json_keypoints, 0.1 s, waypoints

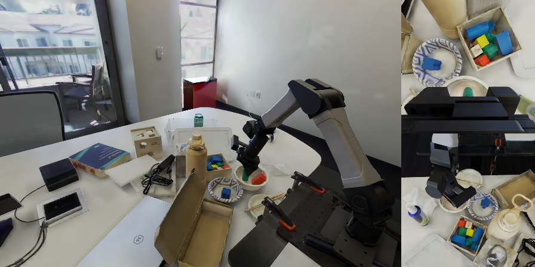R 413 -124 64, 28 25 -93, 64 -77 -2, 26. Camera 45 524 637, 65 -60 -47, -67 -74 3
{"arm": {"points": [380.0, -154.1, 175.2, 398.2, -105.7, 64.5, 427.9, -141.4, 63.5]}}

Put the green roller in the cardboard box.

{"arm": {"points": [379.3, -141.0, 241.4, 400.5, -95.1, 130.7, 426.3, -125.7, 130.2]}}
